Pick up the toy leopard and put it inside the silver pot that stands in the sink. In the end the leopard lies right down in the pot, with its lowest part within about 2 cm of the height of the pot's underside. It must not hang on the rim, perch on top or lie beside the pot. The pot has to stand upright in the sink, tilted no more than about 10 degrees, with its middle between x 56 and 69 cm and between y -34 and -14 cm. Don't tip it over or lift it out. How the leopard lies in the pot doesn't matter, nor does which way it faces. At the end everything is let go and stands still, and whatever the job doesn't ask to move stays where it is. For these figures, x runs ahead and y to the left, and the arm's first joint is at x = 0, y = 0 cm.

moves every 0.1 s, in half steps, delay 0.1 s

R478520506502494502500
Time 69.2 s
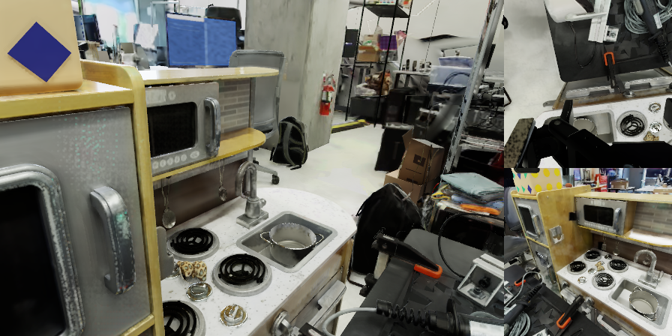C521 R583492357504600501425504434085e641420252

R458542513506490504500
R456542513506488504500
R446552513506488504500
R440556517506486506500
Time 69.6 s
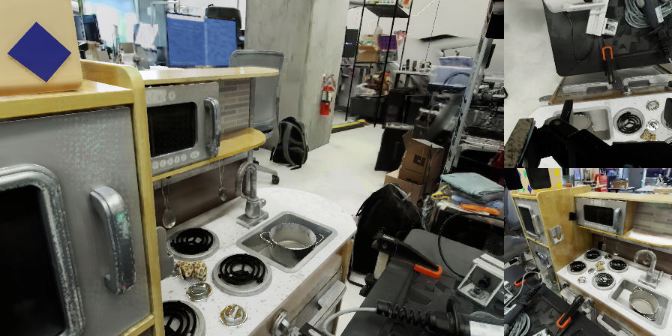C521 R579497358503600503428504431085e640418254

R432562521508486506500
R442554517506488506500
R440556517506488506500
R436558517506486506500
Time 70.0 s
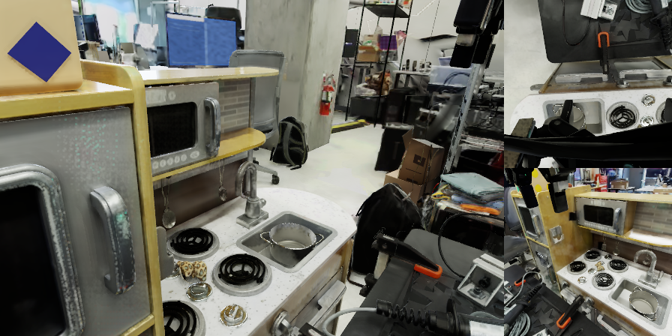C521 R571505361500600506432505427085e638415260

R428562519506486506500
R440552515506488506500
R438556517506486506500
R434558519506486506500
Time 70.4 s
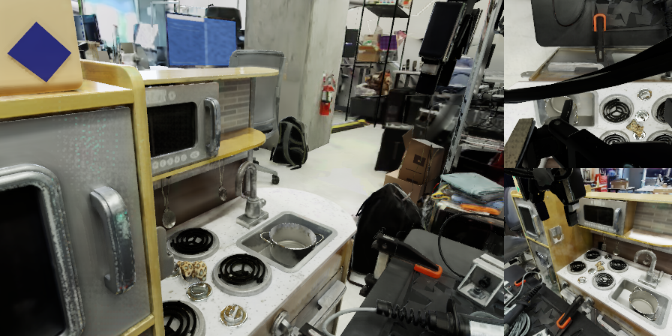C521 R562514363497599510436506423085e634412267

R428564519508482506500
R440554517506486506500
R438558517506484506500
R436560521506484506500
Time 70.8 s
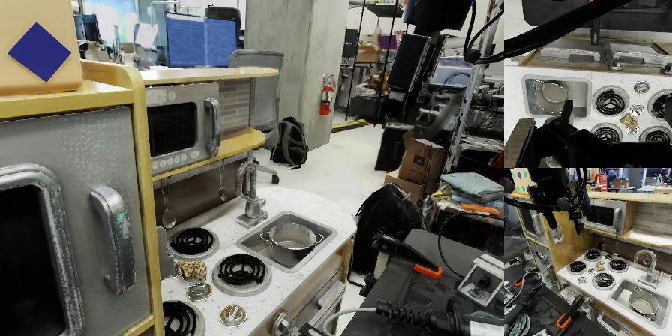C521 R554522365494599513441507419085e628408275

R428566521508482506500
R440556517506484506500
R438560519506484506500
R434560521506482506500
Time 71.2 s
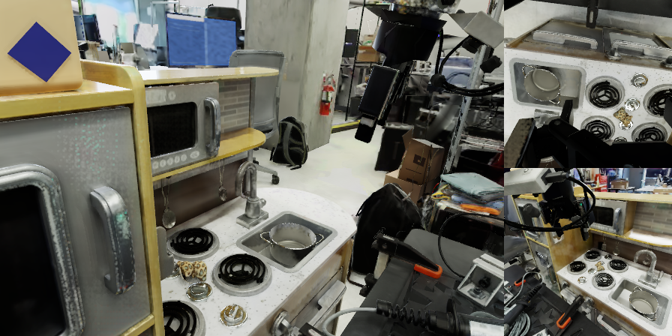C521 R545531367490598516447509416085e619406283

R428564525508482508500
R438554523506484506500
R436556529506484506500
R433558533506484506500
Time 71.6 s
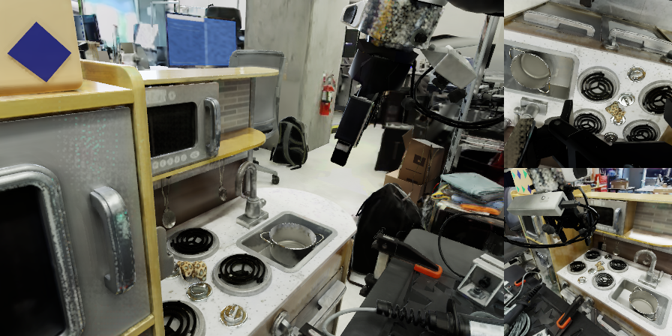C521 R537539368486597519454510412085e609406292

R425564535508482508500
R437554533508486506500
R437560535508486504500
R435562537510484504500
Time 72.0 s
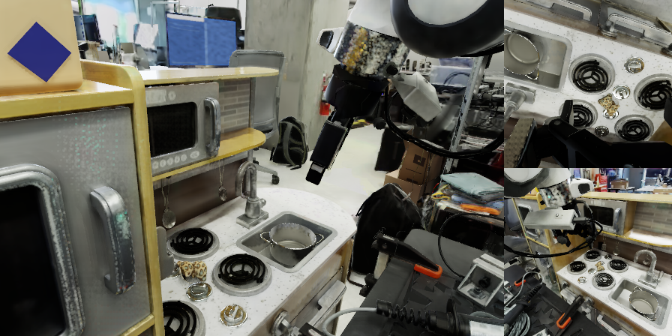C521 R528547371481596520460511409085e597408300

R427566537510482506500
R435556531508486506500
R435562531508486506500
R435564537510486506500
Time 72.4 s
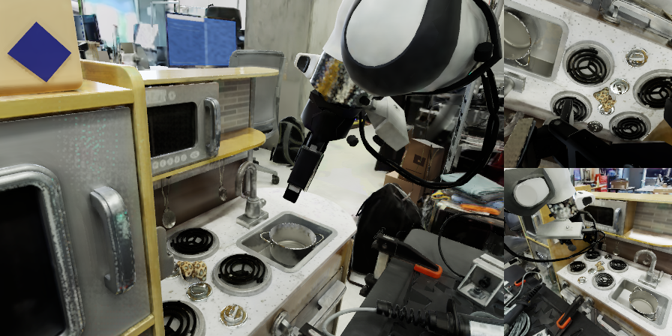C521 R520556373477595522467513407085e585412308

R429568539510484506500
R439556533508486506500
R435560533508486506500
R431562535508486508500
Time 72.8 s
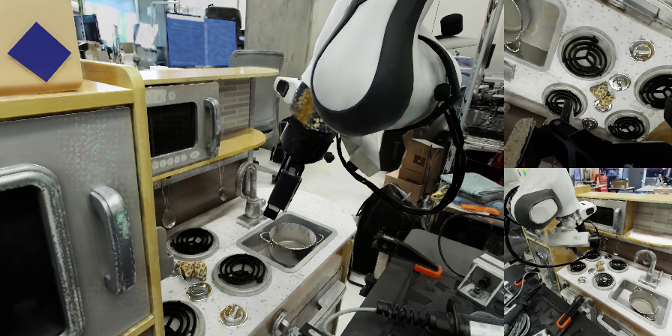C521 R512565376474594524472516405085e576419317

R425566537510484508500
R435558533508486508500
R433562533508486508500
R431564533508486508500
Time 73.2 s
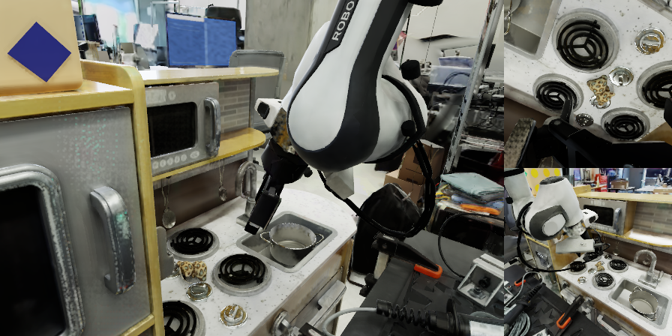C521 R504574378470592525478518404085e569427325

R425568535510484508500
R435556533508486508500
R433560533508488508500
R429562533508488508500
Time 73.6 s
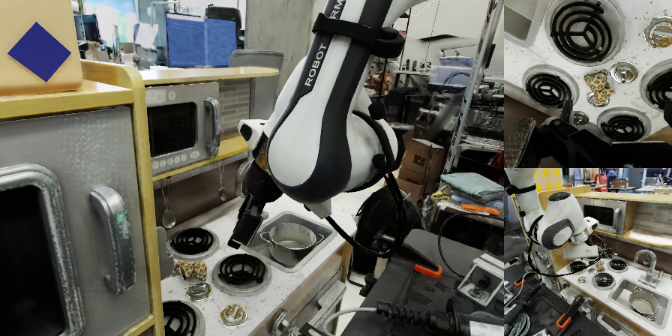C521 R496583381466591525483520404085e563437331

R423566533510486508500
R433556531508488506500
R436556529508492504500
R442548527506494504500
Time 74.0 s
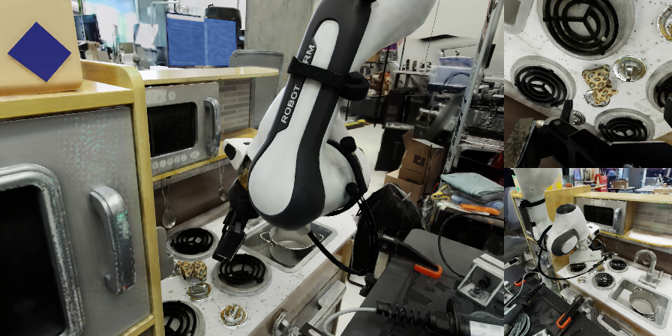C521 R488592384463590525487522403084e558447335

R446542527506496504500
R454536527506496502500
R462530525506498502500
R468524525
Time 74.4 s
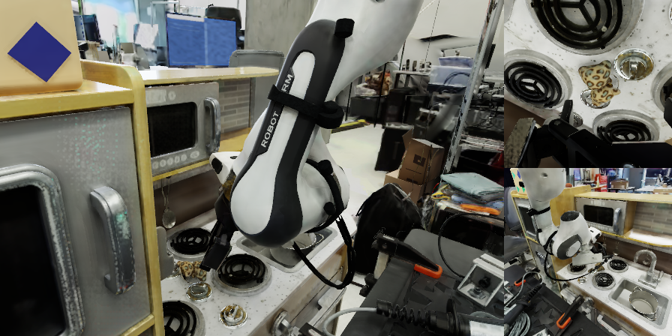C521 R482598385462589525488522403084e554454337

R472520522
R476516520
R478516520
R480514518
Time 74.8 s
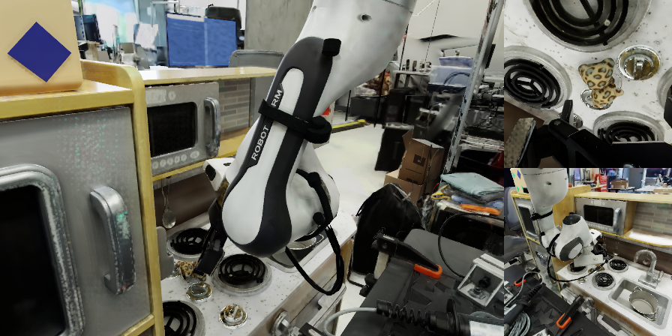C521 R479601386461589526488523403084e552459337

R482514518
R484510516
R488506514
R492502512
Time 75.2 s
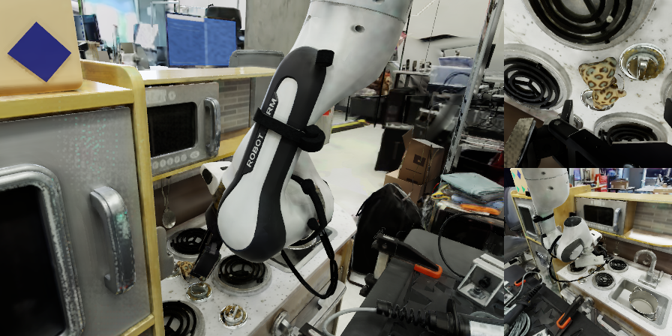C521 R478603387461588526488523403084e551461338

R494500512
R494498512
R494498512
R494500508
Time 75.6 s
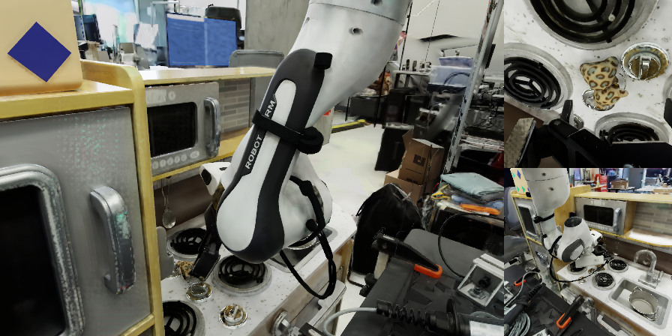C521 R477603388461588527488524404084e551461338

R496500504
hold
hold
hold
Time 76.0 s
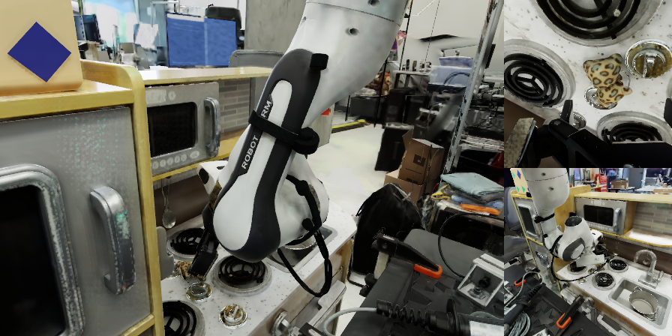C521 R476603388461588527488525404084e550462337

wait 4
R490516506500498500500
R480532512500496498500
R470548520502494498500
R462560525502492500500
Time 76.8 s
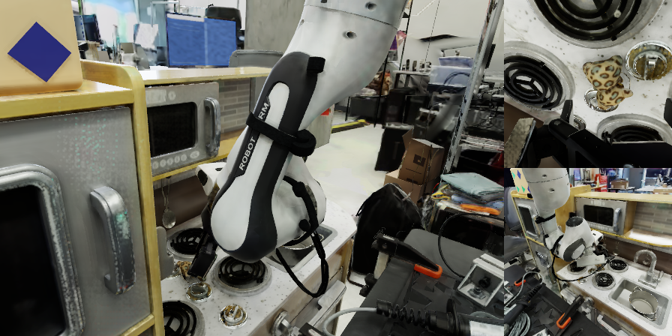C521 R476605389462589526488524404084e550464337

R464558523504492500500
R468556521504492500500
R474540516504494500500
R480528512504494500500
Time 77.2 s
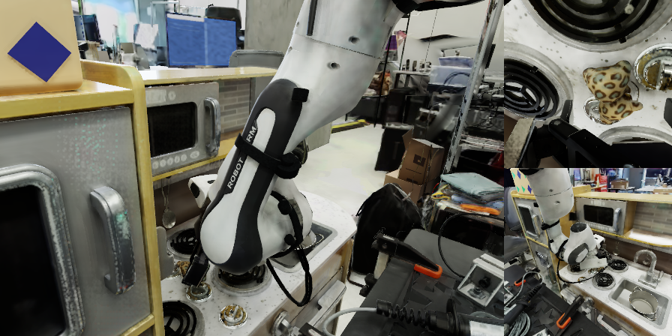C521 R472613391462589526490524403084e548471338

R486514510502496500460
R490506506502496500460
R494500506502496500460
R496500504502496500460
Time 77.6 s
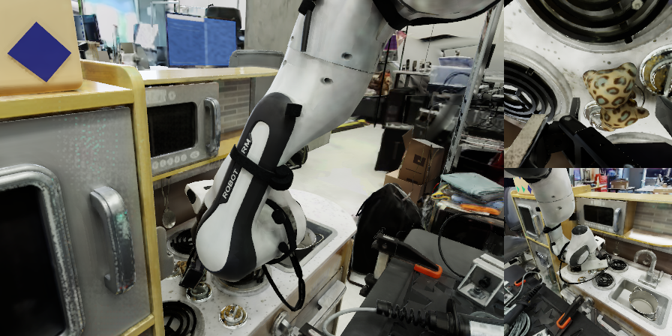C521 R470615393462589527490525404067e547475338

R496500502502496500460
R498502500502496500460
R498502500502496500460
R500502500500498500466
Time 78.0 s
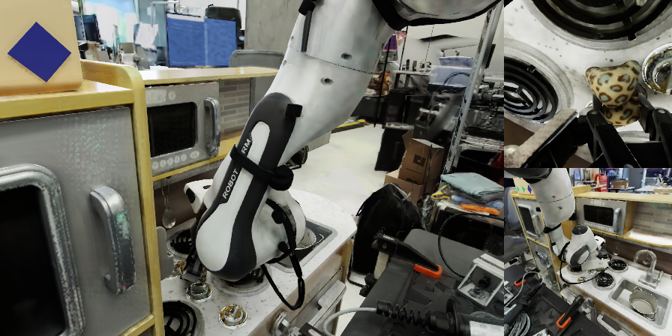C521 R470615393462589527491525404030e547475338

R500502500500498500474
R500500500500500500474
R500500500500500502474
hold
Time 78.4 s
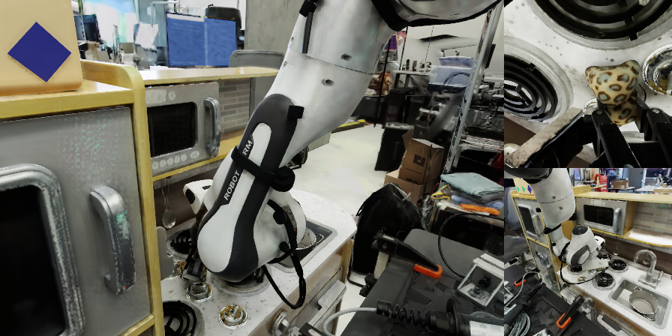C521 R470615393462588527493526404026e547476338

hold
hold
hold
R510484496
R520468490
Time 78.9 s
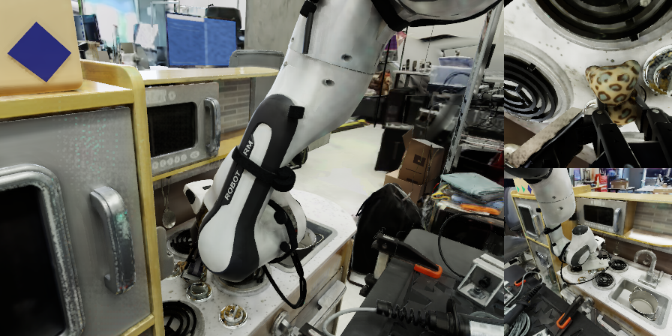C521 R470615393462588527493526404026e547475338

R546444489
R570422485
R588414495494504498490
R598412502492506496490
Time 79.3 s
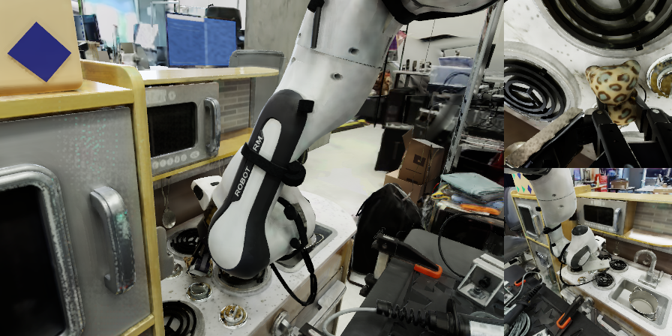C521 R474612394461588528492527404026e550472340

R600418506492506496490
R600432512490508494490
R598444514486512492490
R594454518484514490490
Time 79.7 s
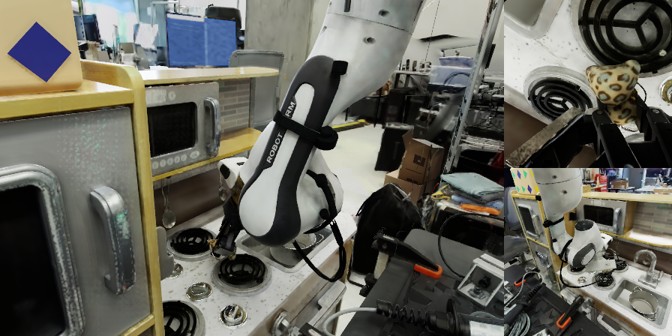C521 R487604400463589528488525404025e558462344

R588460525482516488490
R584464529482516488490
R581466531482518488490
R577472533482520488490
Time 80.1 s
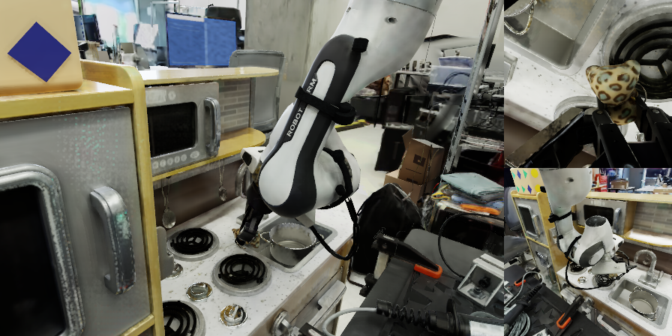C521 R500602408470592525481520404025e565457348

R575476537480520488490
R571478541480522488490
R567484551482522488490
R565488557482522488490
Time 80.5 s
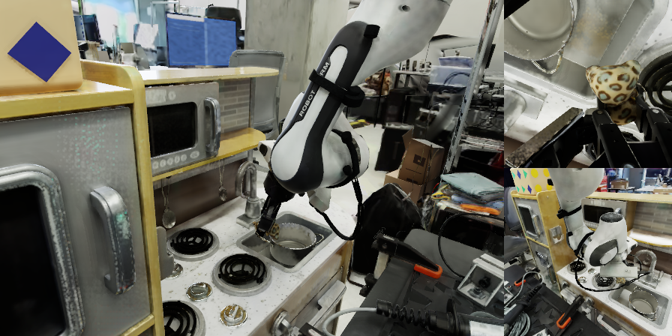C521 R512601416477595520473514405025e571455351

R563492557482522488490
R559500561482524490490
R555508565484524490490
R549516563484524490490
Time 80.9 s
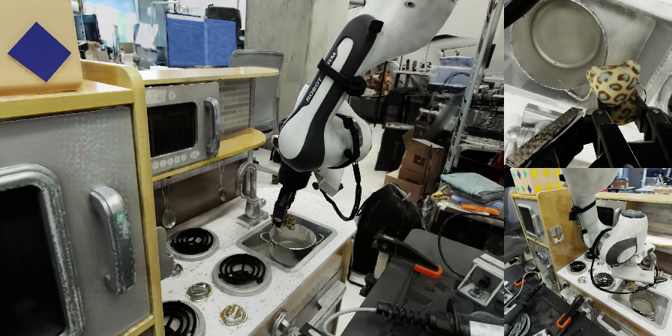C521 R523601425485598514464508407025e575455353

R529516546488518494490
R519522538488516494490
R511524532490516496490
R508524530490514496490
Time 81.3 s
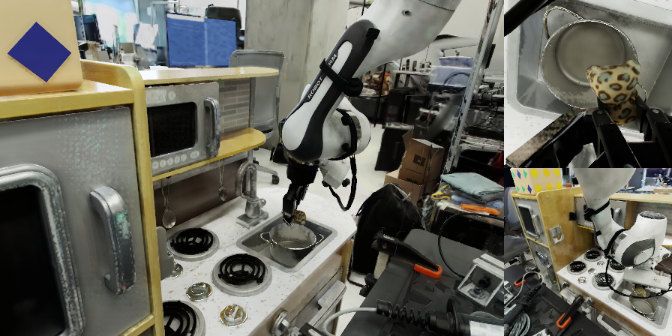C521 R530603433490599510457505410025e577459356

R506520528490514496490
R504516524490512496490
R500514520492510498490
R498512516494510498490
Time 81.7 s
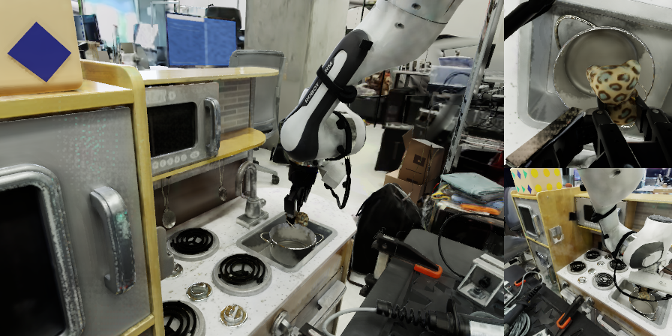C521 R532606437493599507453503412025e577463357

R496512512494510500490
R496512510494508500490
R496512510494508500490
R496508508494508500490
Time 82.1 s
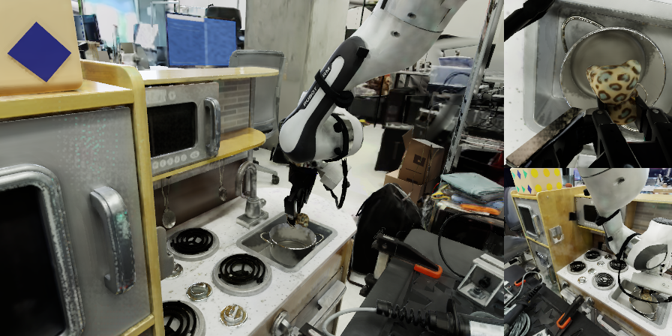C521 R533609440494600506450503413025e576467358

R494504504494506500490
R492500500496506500490
R492498498496504500490
R492496496
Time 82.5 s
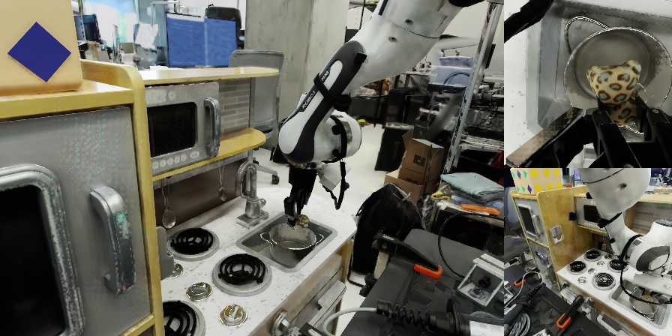C521 R534610441495600506449502414025e576469359

R492494496
R492494496
R494496496
R496498498
